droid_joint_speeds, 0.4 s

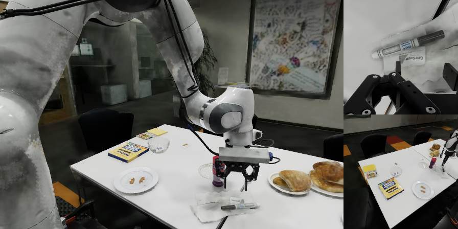R joints -24 30 -5 -121 2 152 -51, 498 -284 71, -2 -2 -100, -33 94 -1, 64. Camera -108 -440 509, 79 54 -28, 56 -83 -3

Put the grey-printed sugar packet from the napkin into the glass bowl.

[-0.03, 0.04, 0.00, 0.04, 0.00, 0.00, -0.04, 0.27]
